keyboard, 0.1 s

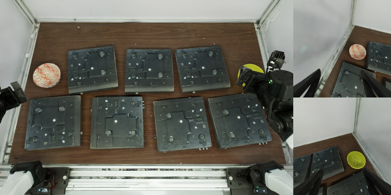R 379 641 343, 11 48 87, 97 12 -20, 88. L -465 626 263, -36 63 68, 91 6 42, 88. Camera 861, 0 93 36, 100 0 0

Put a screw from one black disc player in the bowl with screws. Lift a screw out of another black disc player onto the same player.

R> d3 f6 s3 k1 x40 L> d8 f3 k1 e1 x39
